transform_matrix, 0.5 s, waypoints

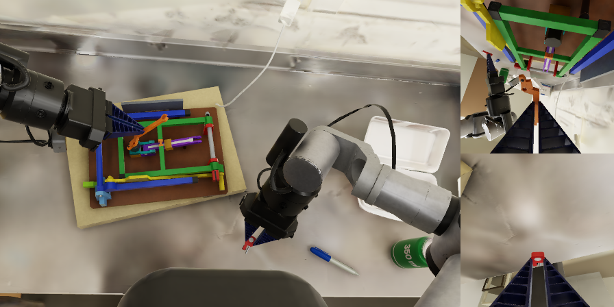R 231 -154 52, -34 19 -92, -46 -89 -2, 18. L 422 96 181, -1 -80 -59, 96 15 -22, 7. Camera 142 10 878, 32 -13 -94, 1 -99 14
right matrix: 0.818 -0.465 -0.339 0.231 -0.423 -0.885 0.195 -0.154 -0.391 -0.016 -0.920 0.052; gripper: 0.018
left matrix: -0.269 0.963 -0.011 0.422 0.575 0.152 -0.804 0.096 -0.772 -0.223 -0.595 0.181; gripper: 0.007

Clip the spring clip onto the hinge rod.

right matrix: 0.946 -0.323 -0.013 0.242 -0.315 -0.930 0.192 -0.147 -0.074 -0.178 -0.981 0.141; gripper: 0.000
left matrix: -0.270 0.963 -0.011 0.422 0.575 0.152 -0.804 0.096 -0.772 -0.223 -0.595 0.181; gripper: 0.000
